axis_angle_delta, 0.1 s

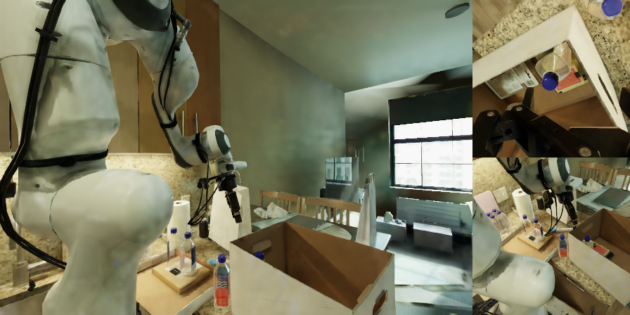R 440 50 326, 7 -25 -96, 72 68 -12, 84. Camera -105 -348 547, 81 59 0, 59 -81 -2

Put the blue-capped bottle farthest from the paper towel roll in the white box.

position: 0.1 3.9 -1.5; rotation: -0.40 -0.50 -0.77 7.9
